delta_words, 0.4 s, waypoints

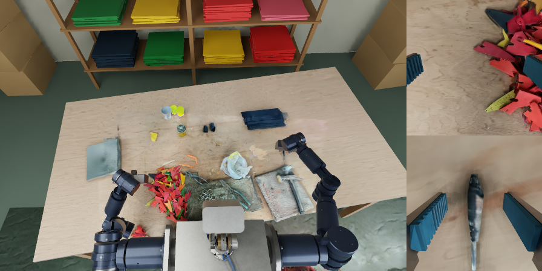R 498 1342 733, 4 96 28, 99 0 -16, 52. L -398 1238 490, -1 96 29, 100 1 2, 92. Camera 1363, -2 84 54, 100 2 0

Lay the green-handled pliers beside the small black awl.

R left 39 up 53 near 44 tipnear 4 ccw 4 tipleft 1 close 1 L right 0
